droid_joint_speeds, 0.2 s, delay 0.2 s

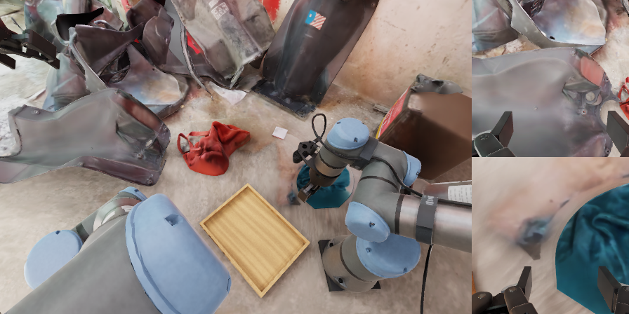R joints -35 -55 -158 -57 90 17, 211 -275 50, 0 1 -100, 60 -80 -1, 65. L joints -46 -53 -111 -86 71 41, 366 405 425, 46 0 -89, -2 -100 0, 87. Camera -109 0 755, 55 -5 -83, -5 -100 2

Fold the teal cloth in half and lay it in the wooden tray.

[0.01, -0.07, -0.04, 0.10, 0.00, 0.01, 0.26, 0.00, 0.00, 0.00, 0.00, 0.00, 0.00, 0.00]
